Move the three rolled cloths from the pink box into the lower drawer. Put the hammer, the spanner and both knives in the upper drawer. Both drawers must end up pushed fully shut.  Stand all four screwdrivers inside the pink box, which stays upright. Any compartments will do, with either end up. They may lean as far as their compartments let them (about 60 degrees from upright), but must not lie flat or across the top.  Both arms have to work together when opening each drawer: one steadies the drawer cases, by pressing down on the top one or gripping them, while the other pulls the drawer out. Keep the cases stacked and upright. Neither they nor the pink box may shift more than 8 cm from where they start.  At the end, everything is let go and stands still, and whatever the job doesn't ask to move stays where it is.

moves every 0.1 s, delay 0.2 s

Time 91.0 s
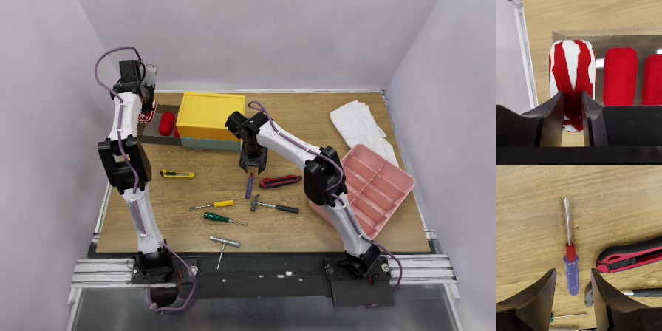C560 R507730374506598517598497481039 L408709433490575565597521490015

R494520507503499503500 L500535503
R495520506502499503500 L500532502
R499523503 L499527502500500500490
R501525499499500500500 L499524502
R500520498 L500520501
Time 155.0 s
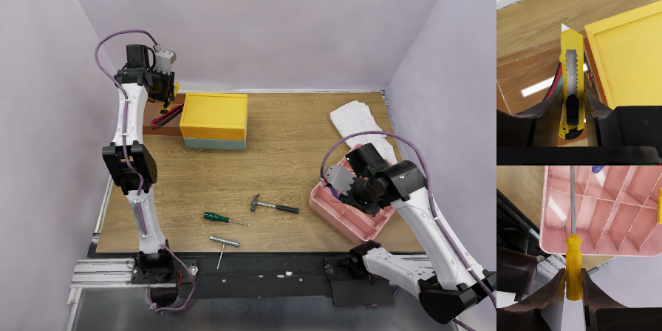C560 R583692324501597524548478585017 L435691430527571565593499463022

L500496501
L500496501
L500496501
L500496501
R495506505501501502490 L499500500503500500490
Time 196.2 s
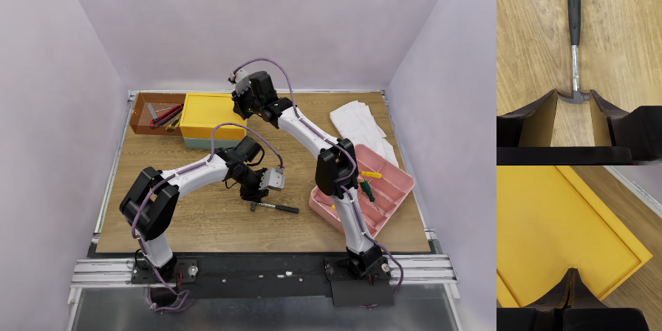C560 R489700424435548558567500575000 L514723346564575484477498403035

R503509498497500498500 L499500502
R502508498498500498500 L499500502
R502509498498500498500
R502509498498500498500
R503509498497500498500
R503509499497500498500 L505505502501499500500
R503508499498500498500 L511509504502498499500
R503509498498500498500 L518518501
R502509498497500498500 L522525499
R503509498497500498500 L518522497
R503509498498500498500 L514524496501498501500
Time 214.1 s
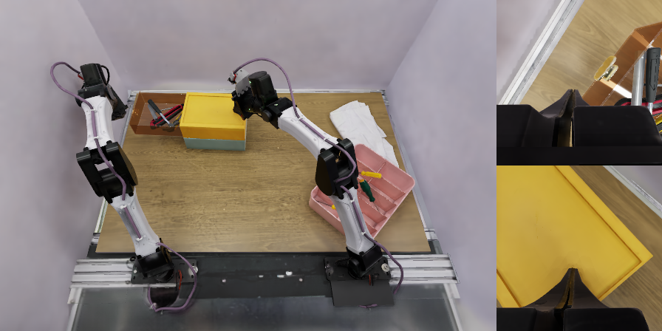C560 R489700424435548558567500575000 L388703420476578558582485555000

R502509498498500498500 L504523504497504497500
R503508498498500498500 L504523504496504497500
R503509498497500498500 L504521503497503498500
R503509499497500498500 L503516502497502498500
R503508498498500498500 L502506501
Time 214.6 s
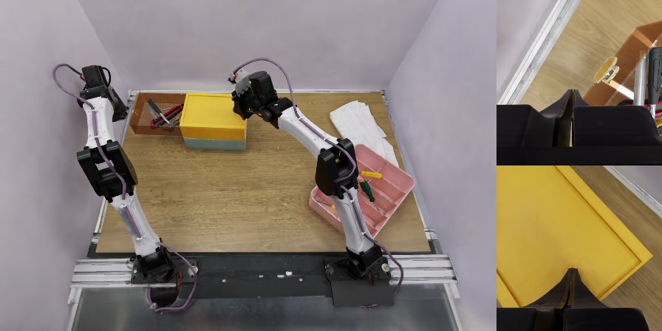C560 R489700424435548558567500575000 L388706421478579557583485554000

R502508498498500498500 L501498501
R502509498497500498500 L500495501
R503509498497500498500 L500495501
R503509498498500498500 L499495500
R503509498498500498500 L499495500
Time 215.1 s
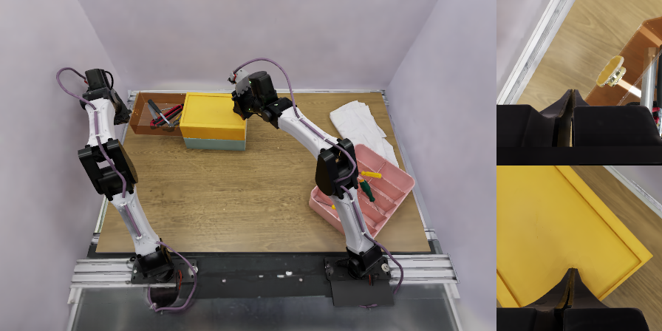C560 R489700424435548558567500575000 L389710421480581555584485553000

R502509498498500498500 L499495500
R503509499497500498500 L500495501
R503509498497500498500 L500496500
R503509499498500498500 L500496500
R502508498498500498500 L499497499
R502509498497500498500 L500497500
R503509498497500498500 L506498499
R503509499498500498500 L513498499
R503508498498500498500 L522500496499501496500
R502508498498500498500 L533502493497503493500
R503508498498500498500 L541499493497505486500
R503509498498500498500 L549498491496507480500
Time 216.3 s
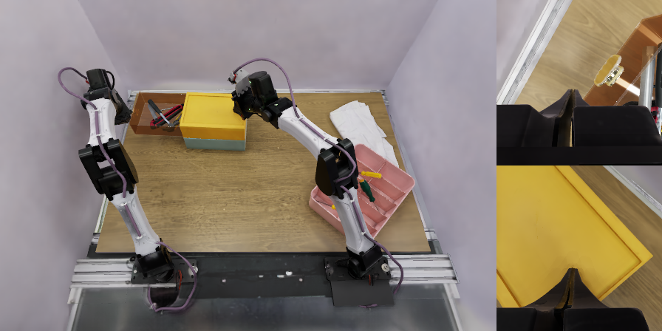C560 R489700424435548558567500575000 L390711421481581555584485552000

R503509499498500498500 L553497491495509475500
R503509498497500498500 L554495492495509473500
R503509498497500498500 L555497494494510472500
R503509498498500498500 L557507494492511471500
R502509498498500498500 L560517492489511469500
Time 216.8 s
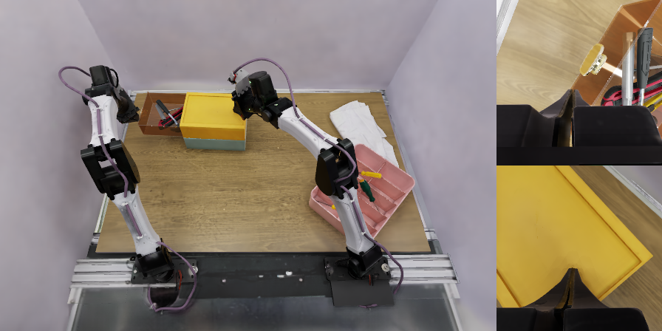C560 R489700424435548558567500575000 L402706421500583556584470545000

R502508498498500498500 L562519491488512468500
R503508498498500498500 L563515491489510471500
R503509499497500498500 L562511493490509474500
R503509499498500498500 L562508491492506480500
R503509498498500498500 L559507491493504485500
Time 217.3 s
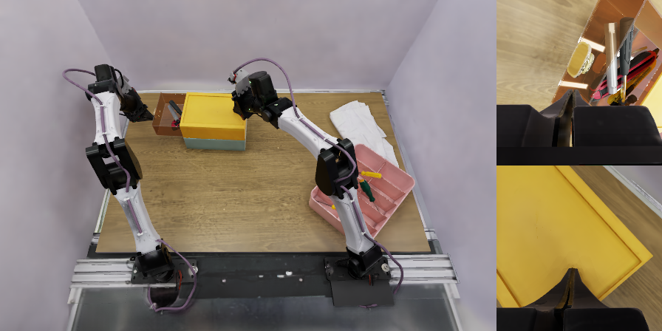C560 R489700424435548558567500575000 L417708421528582550578450538000

R502508498498500498500 L548508491494502489500
R503509498497500498500 L541502492496501492500
R503509498498500498500 L533490495500500495500
R503509498498500498500 L524484497502500496500
R502509498498500498500 L522485496502500497500
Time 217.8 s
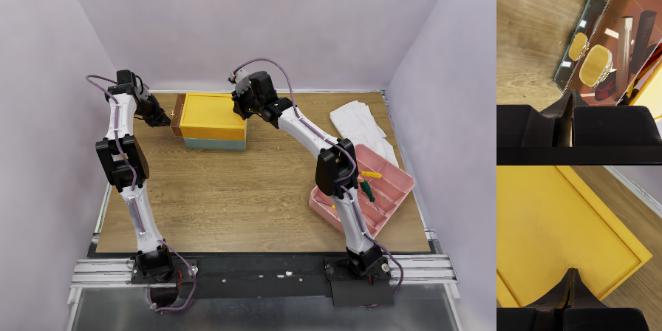C560 R489700424435548558567500575000 L433714419540582541573444539000

R503509498498500498500 L521488496501500497500
R503509499497500498500 L521492495500500497500
R503509499497500498500 L520493494499500497500
R503508498498500498500 L519493494
R502509498498500498500 L518493494
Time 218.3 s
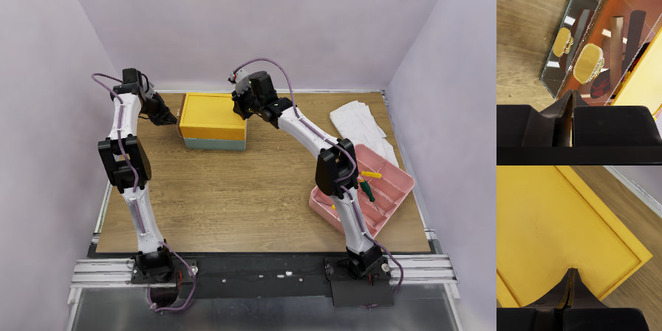C560 R489700424435548558567500575000 L438712419541581543573443538000

R502509498497500498500 L517493494
R503509498497500498500 L516493494
R503509499498500498500 L513493494
R502509498498500498500 L512493494
R502508498498500498500 L512493494
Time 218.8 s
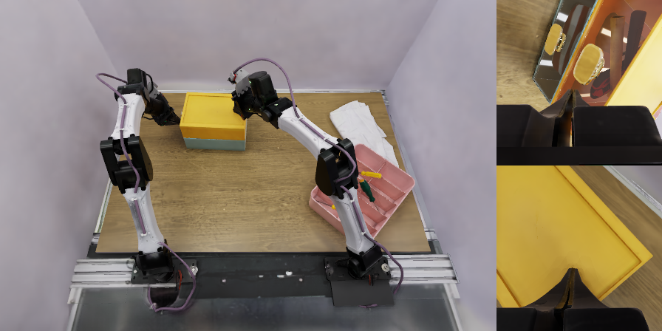C560 R489700424435548558567500575000 L440712419541581543573443538000

R502508498498500498500 L512493494
R503508498498500498500 L512493495
R503508498498500498500 L511494495499501497500
R503509498498500498500 L511496496499502497500
R502508498498500498500 L511497496499502496500
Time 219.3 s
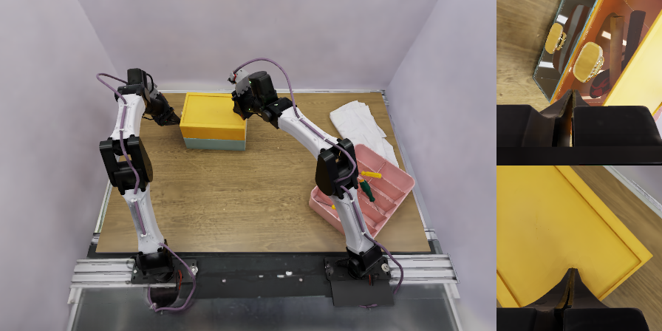C560 R489700424435548558567500575000 L440711419539581544573444539000

R502508498498500498500 L510497497499502497500
R502508498498500498500 L510497497499502497500
R502508498 L509498497500502497500
R502508498 L509498497500502497500
R502508498 L508498497500502497500
R501508498 L507498499500502497500
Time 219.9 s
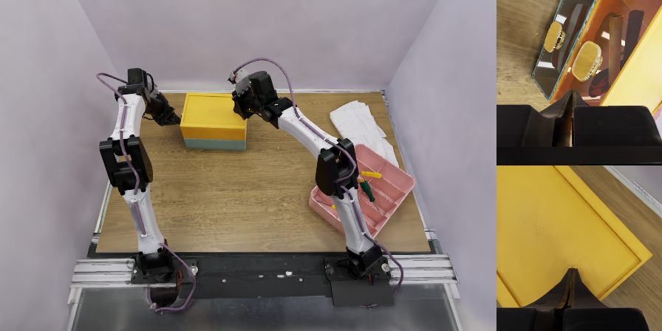C560 R489700424435549559567500574000 L441711418539581544572444540000

R500508498 L505499499500502497500
R500508498 L505499499
R500508498 L505499499
R500508498 L505499500
R499508498 L504500500
R499508498498498499500 L503500500
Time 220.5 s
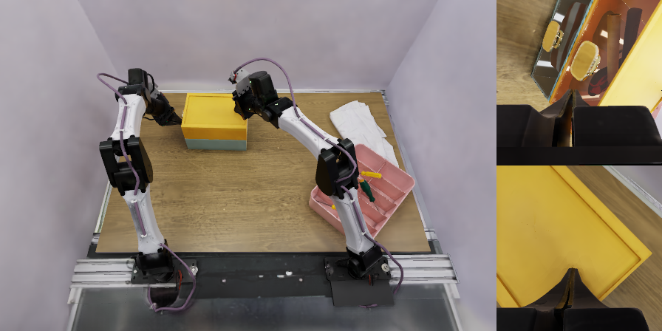C560 R490700424436549559568499573000 L442710418540581543572443539000

R498508498498498500500
R498508498498498500500
R497508498498497500500
R497508497498497500500
R497508497498497500500
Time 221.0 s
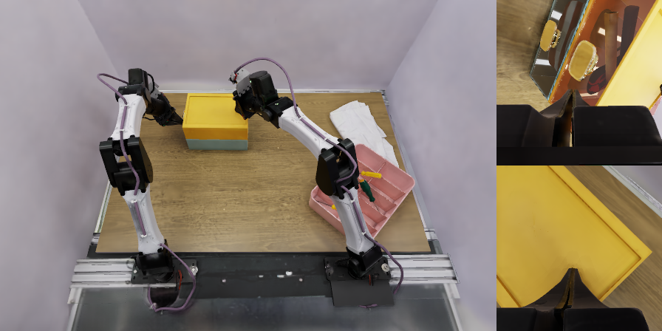C560 R490700424437550560568499573000 L443710417542580543571441539000

R496508497498497500500 L499502501
R496508497498497500500 L499502501
R496508497498497500500 L499502501
R496508497498497500500 L499501501
R496507497498497500500 L493501499499501501500
R497505497499497500500 L487500497
R497502497 L475497497
R497498497500497501500 L463496498
R497489496501497502500 L454491494498498501540
R497480495502497503500 L446493489497496503540
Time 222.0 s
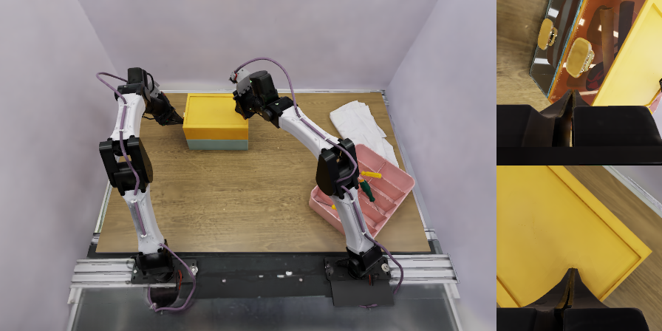C560 R491700424437550560568499573000 L443707417545578543572440535000

R498470494504497504500 L448496479496493506540
R499460493505497505500 L452495474496492509540
R499456494506497506500 L460498475496492511540
R497453496508497507500 L464494479498492512532
R496452498509497508500 L466495485500492513509
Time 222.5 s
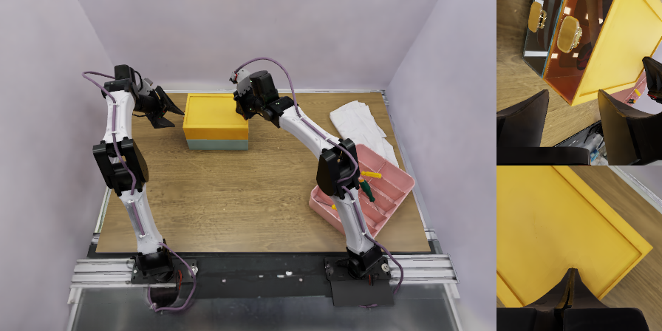C560 R491700422438552559568500573000 L441700412554574540567433533065

R494449500510497509500 L465502489499491513500
R494448502511497509500 L463509492498491513500
R493447503512497509500 L465510495498491513500
R493445503512498509500 L466509496498491513500
R493443503512498510500 L468507496499491514500
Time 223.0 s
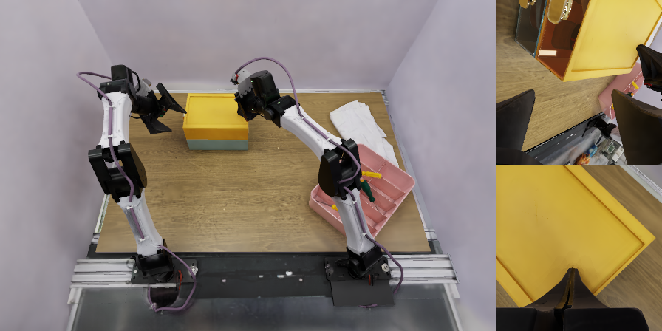C560 R493700421439554557568500573000 L442695407555573540566433533085

R493443503513497510500 L467506497499491514500
R492443504513497510540 L465507498499491514500
R492442505513497511540 L462508501499490514500
R491442506514497511540 L460511501499490514500
R492442508514498511540 L460511501499489514500
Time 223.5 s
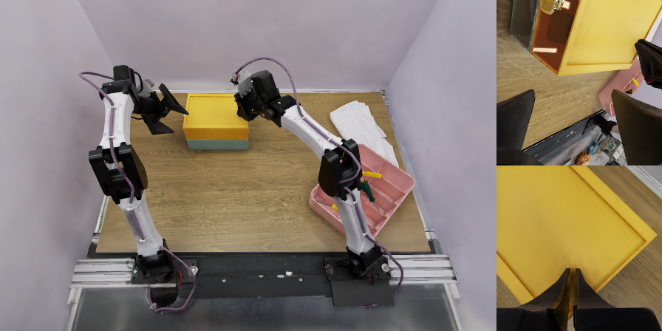C560 R493700420439556556568501573021 L444694405555573539567433532085

R491442508515498511540 L460511501499489514500
R491443509515499511532 L463510502499490513500
R492447510515499510510 L465509505500491513500
R492451511514499509500 L473510504499493512500
R491460512513499509500 L483509503499496510500
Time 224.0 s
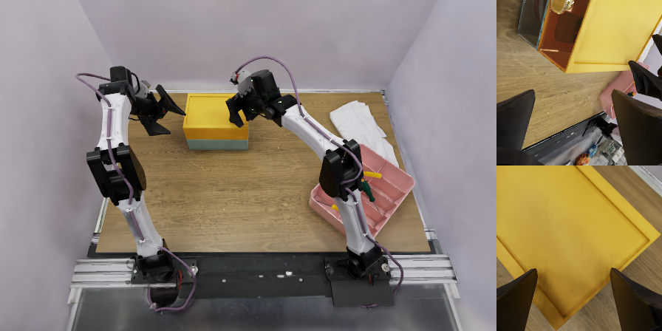C560 R493698418437555555567502574083 L440695404552575541567434534085

R492471512511500507500 L490507502499497508500
R492480511509500506500 L494505502499498506500
R494485509506500504500 L496504501500499504500
R495489507505500503500 L499502501
R497493504503500502500
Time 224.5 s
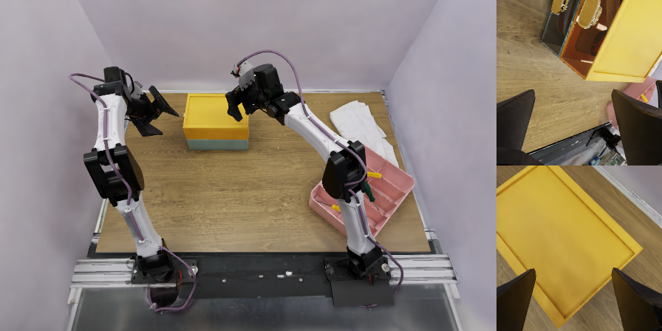C560 R491689420434546560567499574085 L434697405543579543570441539085

R498499503 L503500500
R500503501 L503500499
R500505500 L503500499
R500506499 L502500499
R500506499 L502500499
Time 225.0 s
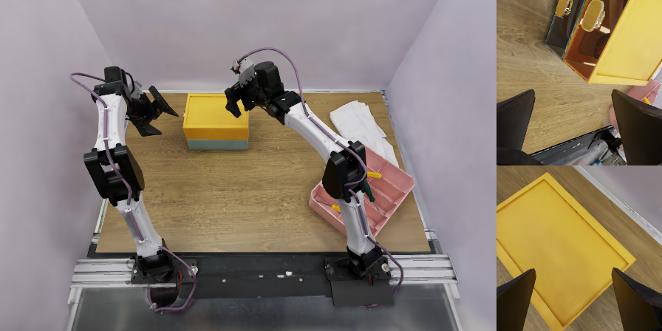C560 R490685421433541562567498574085 L434697406542580543571442539085

R500506499 L502500499
R501506499 L502499499
R501505499
R500505499
R500505499
R500505499
R501505499
R501505499
R501505499
R500505499
R500505499
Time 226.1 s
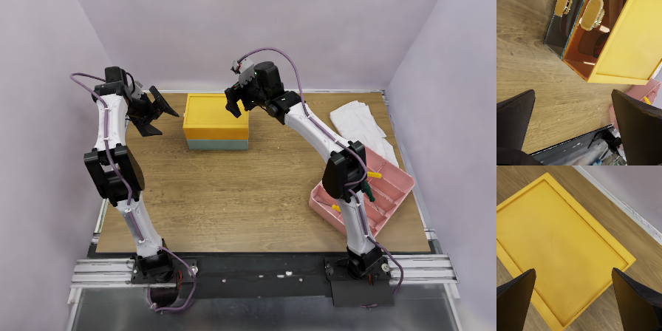C560 R490685421433541562567498574085 L434697405542580543571442539085

R501505499
R501505500
R500504500
R500503499
R500502500
hold
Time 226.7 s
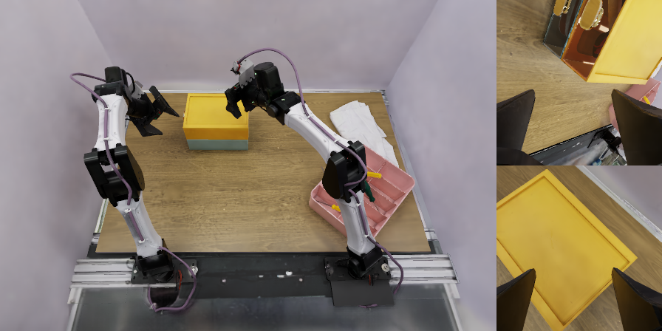C560 R491686421433542561567498574085 L434697405542580543571441538085

done
